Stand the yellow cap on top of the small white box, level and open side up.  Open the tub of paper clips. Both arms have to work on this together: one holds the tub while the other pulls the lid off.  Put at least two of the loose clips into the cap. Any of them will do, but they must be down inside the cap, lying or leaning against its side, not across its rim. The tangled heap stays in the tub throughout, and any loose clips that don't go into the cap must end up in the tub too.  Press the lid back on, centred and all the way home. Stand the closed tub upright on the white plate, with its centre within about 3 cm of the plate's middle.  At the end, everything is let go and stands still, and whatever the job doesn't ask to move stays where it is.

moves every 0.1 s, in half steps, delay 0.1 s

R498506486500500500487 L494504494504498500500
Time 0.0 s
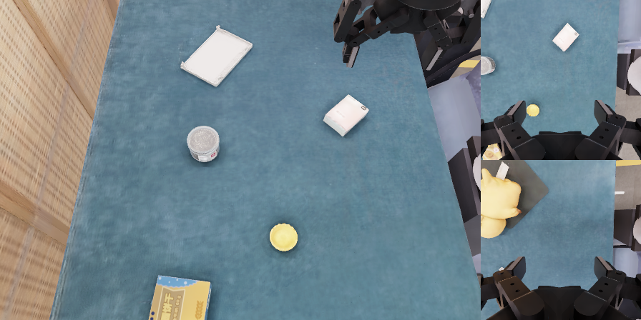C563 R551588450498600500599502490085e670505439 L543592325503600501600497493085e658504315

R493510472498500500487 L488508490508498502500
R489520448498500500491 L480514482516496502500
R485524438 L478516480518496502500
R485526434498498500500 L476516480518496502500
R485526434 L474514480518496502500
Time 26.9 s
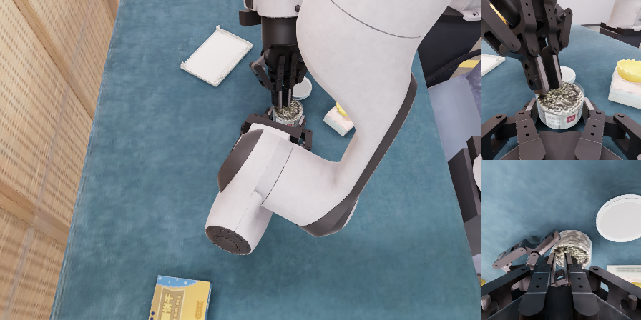C563 R518652355504584447588522542013e571527454 L522662354533537586593500464053e555534320

R512486508512500476500
R510486506513500470500
R506490504513500472500
R504498504508500484500
hold
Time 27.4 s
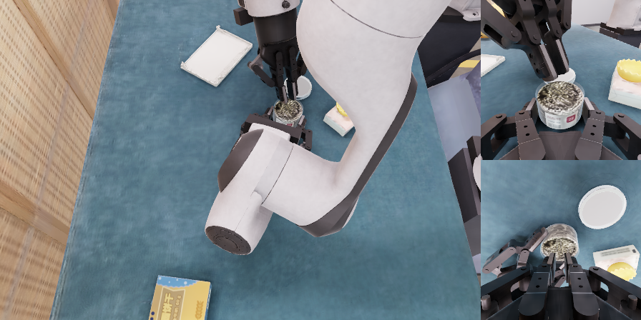C563 R521650357521587455590500543013e572525452 L522662354533537586593500464053e555534320

hold
hold
hold
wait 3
R500504500500492500500
R498508502500482502500
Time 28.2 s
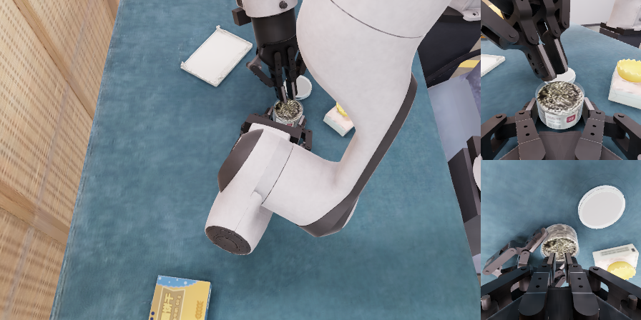C563 R521650357522587455590500544013e572525451 L522662354533537586593500464053e555534320

R494514502500488500500
R494516500
R500516500
R500512498
R498510498
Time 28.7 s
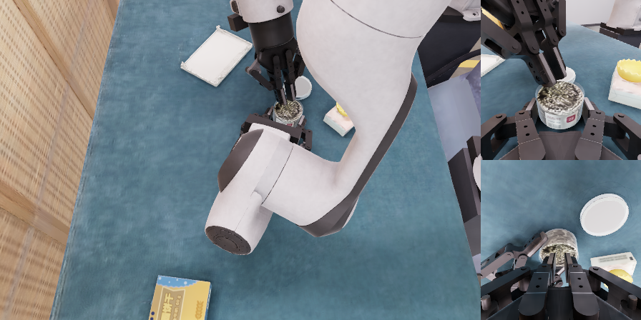C563 R520652357525586456587500549013e570528452 L522662354533537586593500464053e555534320

R498512498
R496512498
R496512498
R498512500
R498512500
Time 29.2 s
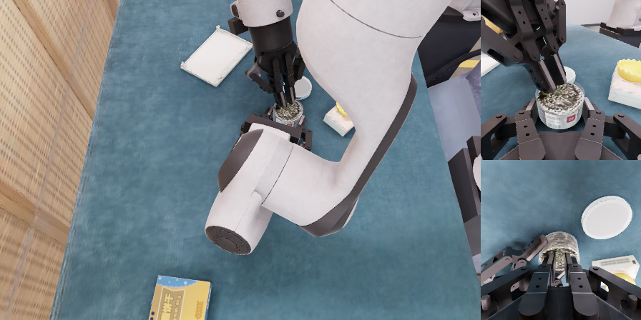C563 R520654357525586456587500549013e569529451 L522662354533537586593500464053e555534320

R498516500
R500500500
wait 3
R500502500500500500495
R500504500500500500495
R500504500500500500493
hold
R500504500500500500493
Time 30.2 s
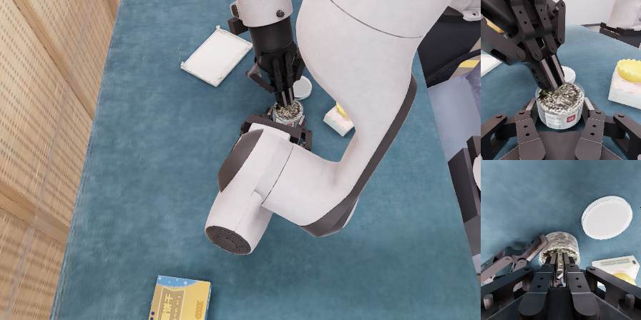C563 R520654357525586456587500549007e569529451 L522662354533537586593500464053e555534320

R500504500500500500493
R500504500500500500493
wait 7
R502476500
R506446500
R532444497
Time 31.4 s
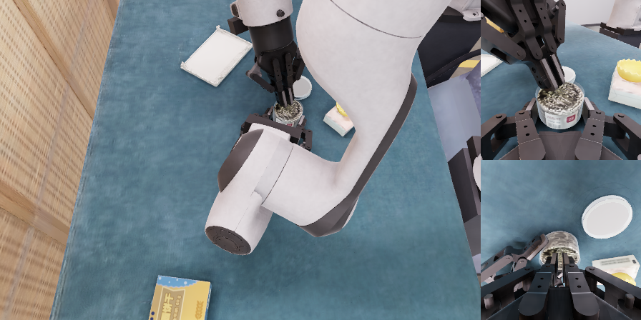C563 R520652357525586456587500549007e570528451 L522662354533537586593500464053e555534320

R558464497
R576496493
R570500493
R566494495
R564492493
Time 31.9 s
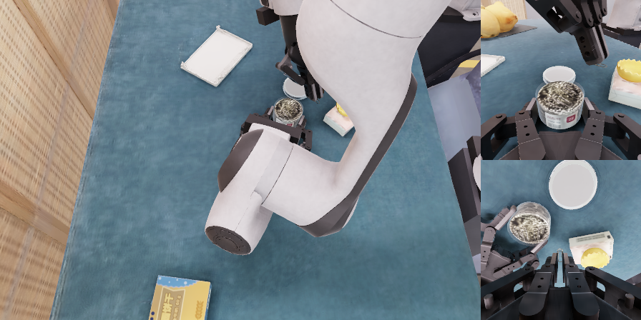C563 R535646355525586456587500549007e578519452 L522662354533537586593500464053e555534320

R542494495
R532496497
R530498497
R536500497
R530498497
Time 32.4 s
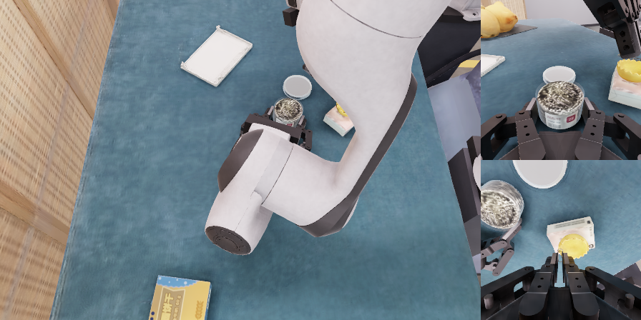C563 R546646354525586456587500549007e581516451 L522662354533537586593500464053e555534320

R514496500
R506504500
R504510500
R506514498
R506514498
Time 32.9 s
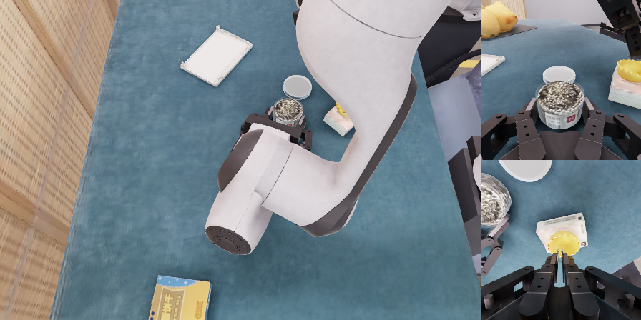C563 R550647354525586456587500549007e582515451 L522662354533537586593500464053e555534320

R504514500
R504514500
R502508498
hold
hold
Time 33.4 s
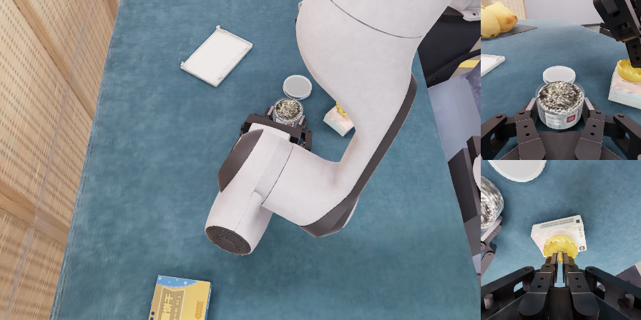C563 R551650353525586456587500549007e580517450 L522662354533537586593500464053e555534320

hold
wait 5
R500500500502500500514
R500500500502500500507
R496476500500500500505
R492454500
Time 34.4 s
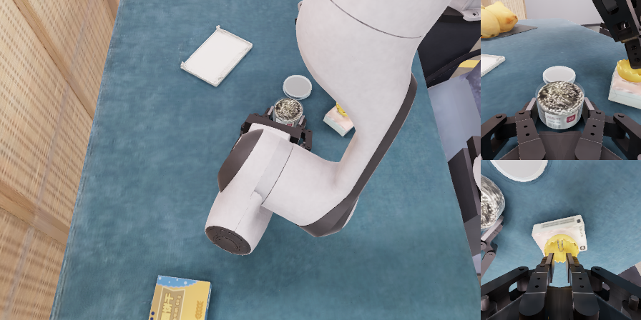C563 R551650353524587457587500549015e581516450 L522662354533537586593500464053e555534320

R468460499496502504500
R448484497494502510500
R440504491492502512500
R440508493492500512500
R438504491494500512500
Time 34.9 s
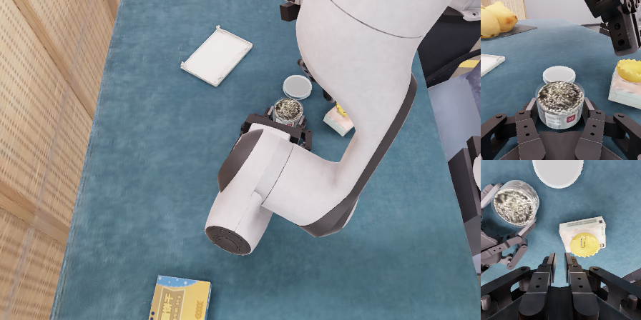C563 R540644353518586453587508548013e582516451 L522662354533537586593500464053e555534320

R438504489494500512500
R464506493496500506500
R470506495496502506500
R468506497496500508500
R460504495496500508500
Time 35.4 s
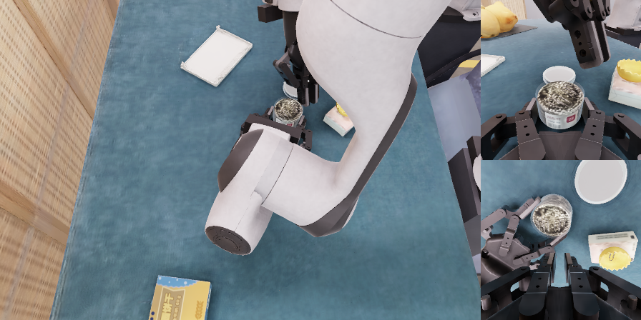C563 R528645351510586449587517547013e577520451 L522662354533537586593500464053e555534320

R478504494
R484506496
R486508498498500502500
R482510496
R484512498
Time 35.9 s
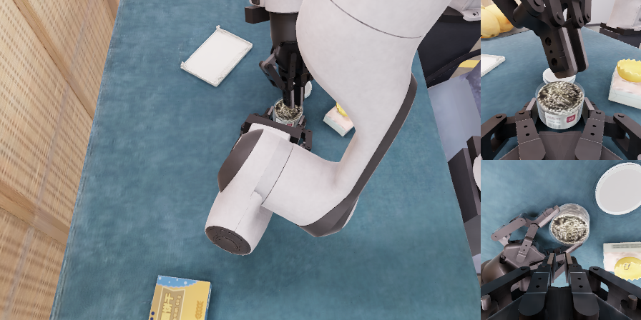C563 R522646350508585448586521547013e575522451 L522662354533537586593500464053e555534320

R486510498
R486506496
R488508496500500502500
R490506498
R496504498
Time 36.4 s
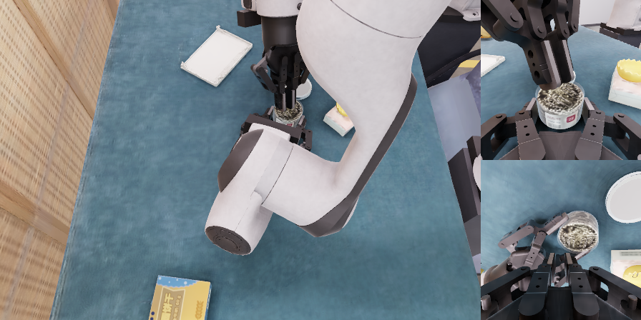C563 R519648350507585447586522546013e572525451 L522662354533537586593500464053e555534320

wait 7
R500506500
R502512500
R502514500
R500512500
R500512500
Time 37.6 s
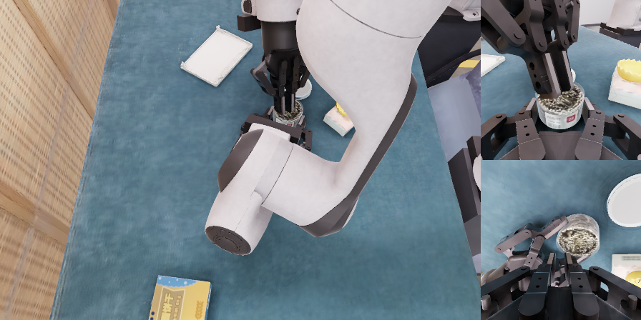C563 R519650350507585447586522546013e571526450 L522662354533537586593500464053e555534320

R500512500
R500510498
R498508500
R498508500
R500510500
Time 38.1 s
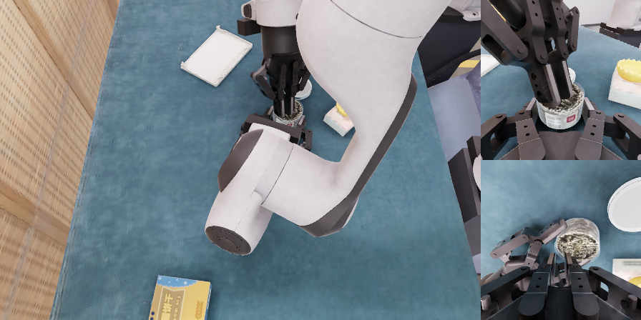C563 R519653350507585447586522546013e570528450 L522662354533537586593500464053e555534320

R500510500
R500510500
R500500500
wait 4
R500502500
R500502508
R498502516
R496502522
R498502526
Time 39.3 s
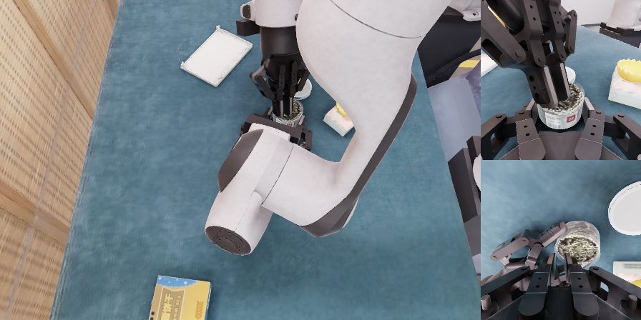C563 R518653351507585447586522546013e570528450 L522662354533537586593500464053e555534320

R500502522
R500502520
R502502514
R502500508
R504494502
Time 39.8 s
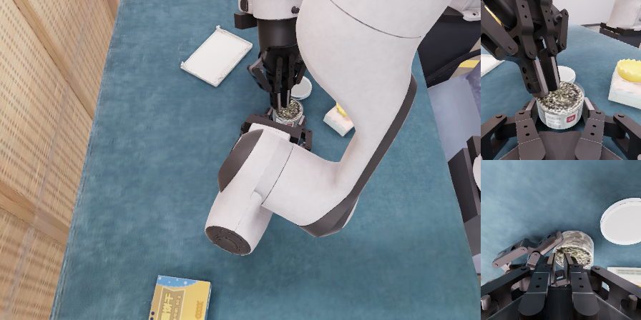C563 R517653355507585447586522546013e570527453 L522662354533537586593500464053e555534320

R502486502
R506482506506500488500
R510484508512502476500
R508486506515500472500
R506490504516500474500
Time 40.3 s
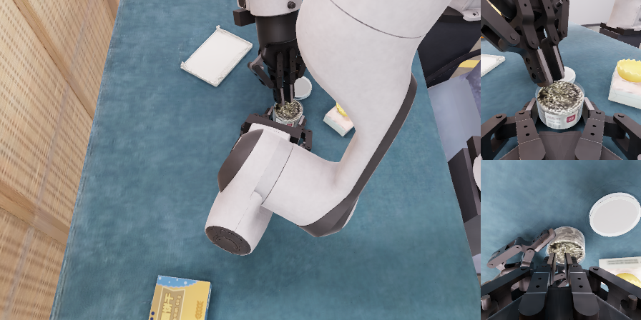C563 R519651356516586452588510547013e572525452 L522662354533537586593500464053e555534320

R506496502510500484500
hold
hold
hold
hold
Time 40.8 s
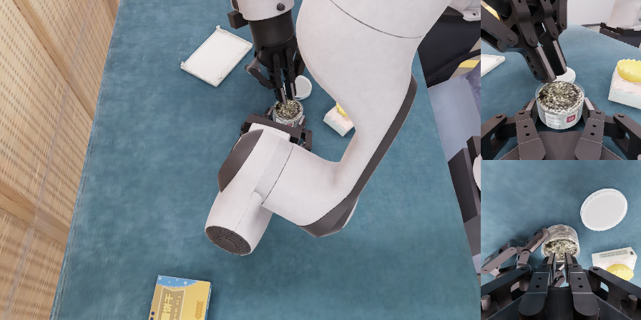C563 R520650357524587457588499547013e572525448 L522662354533537586593500464053e555534320

hold
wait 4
R498504500498506500500
R496508498498510502500
R498514500498508502500
R500516498
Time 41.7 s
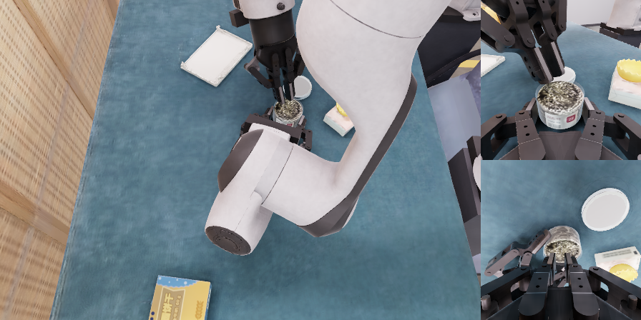C563 R520651357521587455590500543013e572525449 L522662354533537586593500464053e555534320

R498514498
R496512498
R498510498
R498510498
R498512498
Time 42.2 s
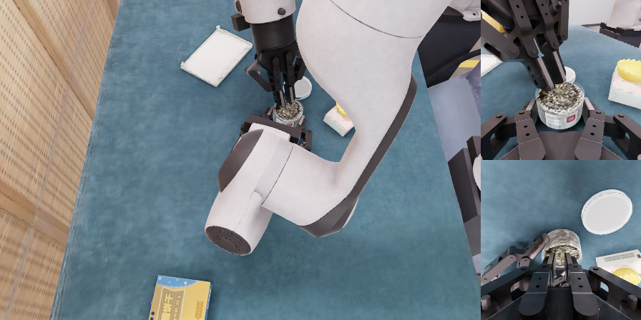C563 R520653356521586454591500542013e571526449 L522662354533537586593500464053e555534320

R496512498
R496512498
R498514500
R500500500
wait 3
R500502500500500500495
R500504500500500500495
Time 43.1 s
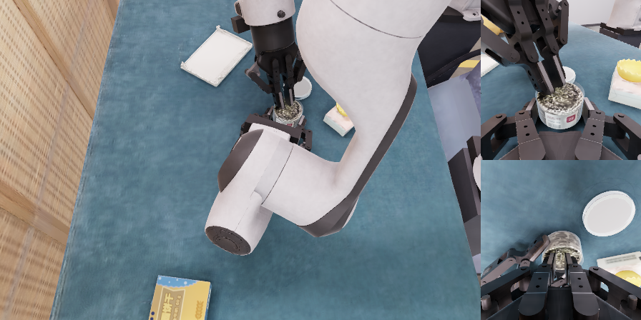C563 R520654356521586454591500542012e570527449 L522662354533537586593500464053e555534320

R500504500500500500495
hold
R500504500500500500493
R500504500500500500494
R500504500500500500494
